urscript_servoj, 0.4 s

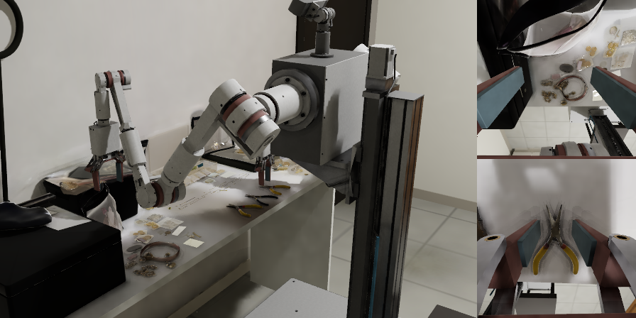R joints 122 -78 -105 -104 23 132 19, 362 -275 32, -1 -1 -100, 6 -100 1, 40. L joints -127 -89 101 -113 -14 149 -19, 473 402 209, -1 1 -100, -2 -100 -1, 78. Camera -754 1447 865, 55 -76 -34, -81 -58 0
servoj([2.1316, -1.3662, -1.8288, -1.8192, 0.4066, 2.2986, 0.3253]) # right
rq_move(126) # right
servoj([-2.2178, -1.5486, 1.7560, -1.9755, -0.2434, 2.6072, -0.3232]) # left
rq_move(0) # left

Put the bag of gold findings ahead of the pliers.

servoj([2.2338, -1.4489, -1.7918, -1.7430, 0.3257, 2.3514, 0.4664]) # right
rq_move(67) # right
